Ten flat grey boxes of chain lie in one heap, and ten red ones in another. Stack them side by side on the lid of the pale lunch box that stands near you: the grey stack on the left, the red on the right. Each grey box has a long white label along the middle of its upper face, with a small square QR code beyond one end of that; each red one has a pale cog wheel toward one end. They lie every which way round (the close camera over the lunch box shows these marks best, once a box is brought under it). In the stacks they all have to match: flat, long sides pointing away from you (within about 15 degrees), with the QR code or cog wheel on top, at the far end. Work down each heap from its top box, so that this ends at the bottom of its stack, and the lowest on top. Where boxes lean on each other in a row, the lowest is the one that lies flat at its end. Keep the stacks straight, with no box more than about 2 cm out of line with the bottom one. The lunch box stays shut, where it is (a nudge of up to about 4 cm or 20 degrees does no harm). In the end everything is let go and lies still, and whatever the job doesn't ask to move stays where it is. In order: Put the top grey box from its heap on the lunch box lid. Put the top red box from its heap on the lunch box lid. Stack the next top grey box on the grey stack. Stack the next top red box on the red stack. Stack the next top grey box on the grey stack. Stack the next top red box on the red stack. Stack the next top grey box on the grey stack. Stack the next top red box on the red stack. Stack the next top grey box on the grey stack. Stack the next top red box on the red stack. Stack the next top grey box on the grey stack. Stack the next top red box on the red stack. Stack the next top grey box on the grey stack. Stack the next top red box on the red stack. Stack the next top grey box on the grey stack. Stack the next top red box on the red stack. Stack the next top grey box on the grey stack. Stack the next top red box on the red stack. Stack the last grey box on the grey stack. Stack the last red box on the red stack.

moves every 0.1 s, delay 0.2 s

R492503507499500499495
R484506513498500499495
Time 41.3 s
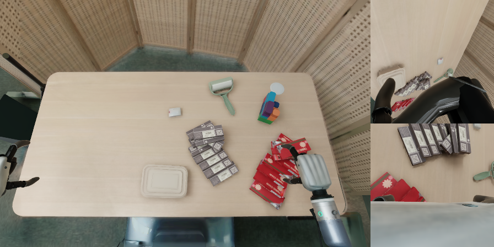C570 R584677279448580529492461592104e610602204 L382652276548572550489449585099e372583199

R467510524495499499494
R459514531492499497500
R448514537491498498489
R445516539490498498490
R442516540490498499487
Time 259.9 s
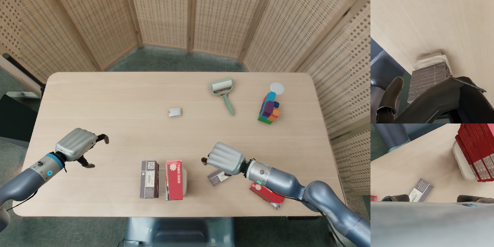C570 R528683276482594471413498549066e605611211 L423673287543588481540500592078e371592202

R524552502498527500500
R516551501499526500500
R504538498499518501500
R500528498499513502500
R500513500500506501500
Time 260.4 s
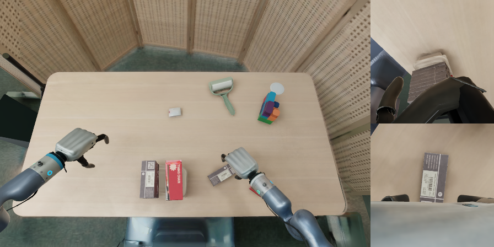C570 R543707279473594481444500583067e599632192 L423673287543588481540500592078e371592202

R501505499
hold
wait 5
R494509497
R489517494
R488521494
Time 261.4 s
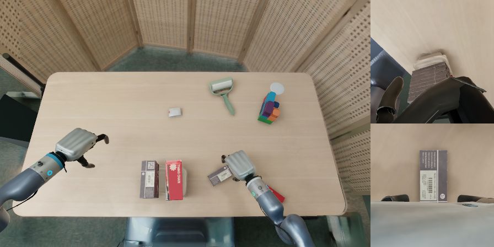C570 R543713278470594483451500587067e592639187 L423673287543588481540500592078e371592202

R492520497
R496516498500501501490
R497511499500500501490
R499505500499500500463
R499501500500500500466
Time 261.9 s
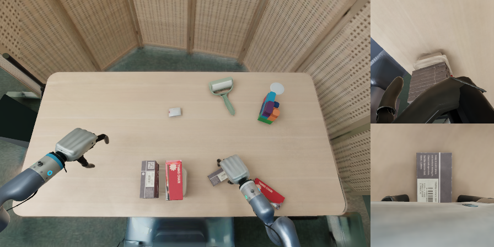C570 R540722276470594483451500587066e584646184 L423673287543588481540500592078e371592202

R499499501500500500485
R499499501500500500486
R499499501500500500486
hold
R500493500
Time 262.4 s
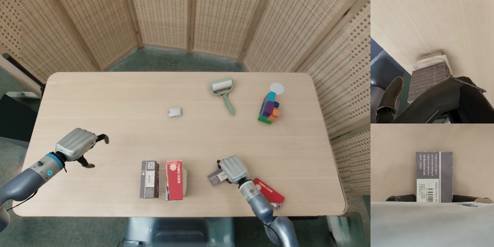C570 R540723276470594483451501587046e583646184 L423673287543588481540500592078e371592202

R500487500
R500478501
R501471501
R501481501
R502494501
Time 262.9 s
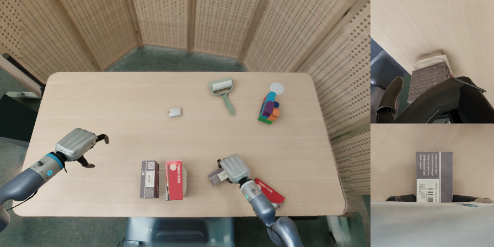C570 R539717276469594483452500588046e588643185 L423673287543588481540500592078e371592202

R501500499
hold
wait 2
R499489500500497500490
R499478500500495500490
R495462501501490499490
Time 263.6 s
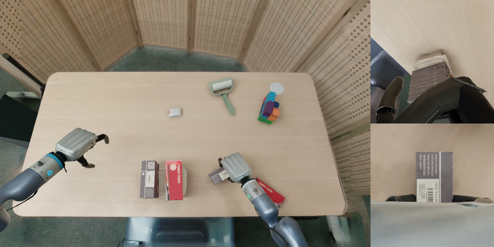C570 R540713276470594482451501587046e593638188 L423673287543588481540500592078e371592202

R491451500501486499490
R480445500501481499490
R472445499501478498490
R460450497501476498490
R454456497501476499490
